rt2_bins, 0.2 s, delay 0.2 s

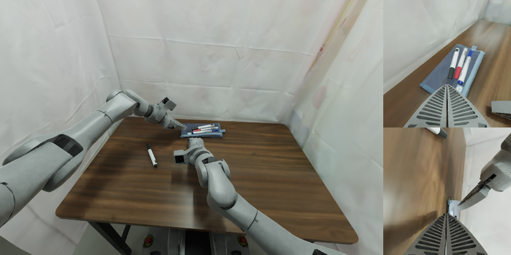R 449 33 33, 87 21 -45, 43 10 90, 0. L 552 59 38, 38 -61 -69, -85 -53 0, 0. Base. Camera -112 24 567, 78 -1 -62, -1 -100 0

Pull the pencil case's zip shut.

0 131 145 124 127 129 127 255 128 128 128 128 128 128 255 128 128 128
